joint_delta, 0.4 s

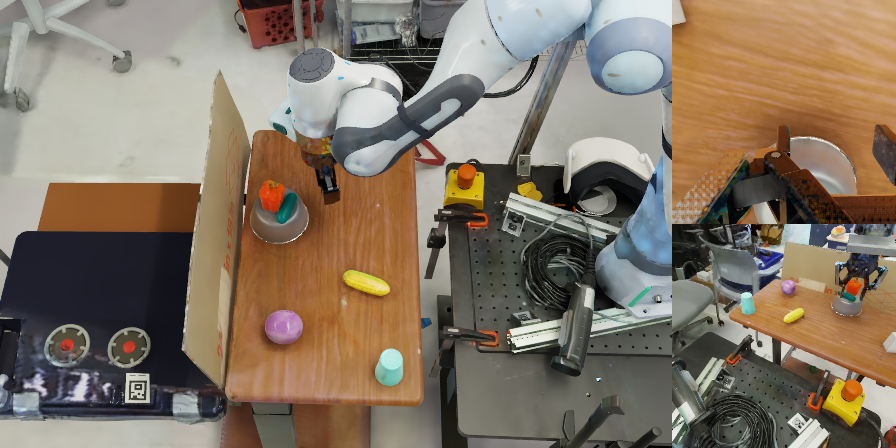R joints -14 23 6 -113 -8 134 -19, 595 -88 104, -5 -4 -100, -29 96 -3, 57. Camera 517 695 1250, 4 -52 -85, -100 -8 0

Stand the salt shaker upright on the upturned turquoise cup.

R439466499457528532371499
